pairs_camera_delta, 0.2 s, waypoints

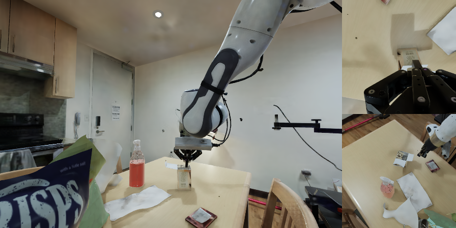R 73 232 636, -3 94 34, -100 -5 5, 0. Camera 364, 1 -100 4

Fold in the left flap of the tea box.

position x=-12 y=+6 z=-9 rotation rx=+12.0 ry=+0.8 rz=-6.1
